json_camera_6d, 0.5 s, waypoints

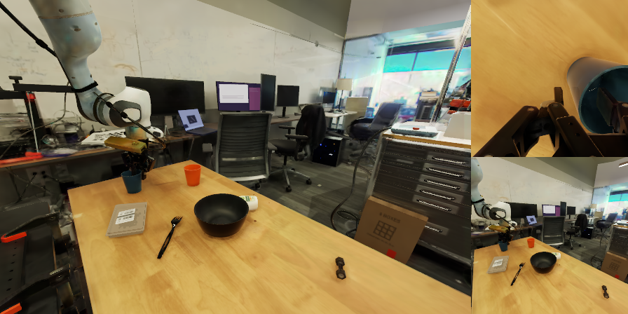R -400 77 799, -16 93 34, -97 -21 10, 37. Camera 407, 1 -95 -32
{"arm": {"position": [-0.400, 0.077, 0.799], "rotation": [-0.166, 0.319, -0.933, -0.973, -0.205, 0.103], "gripper": 0.037}}

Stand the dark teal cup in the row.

{"arm": {"position": [-0.399, 0.079, 0.800], "rotation": [-0.160, 0.312, -0.937, -0.974, -0.201, 0.099], "gripper": 0.036}}
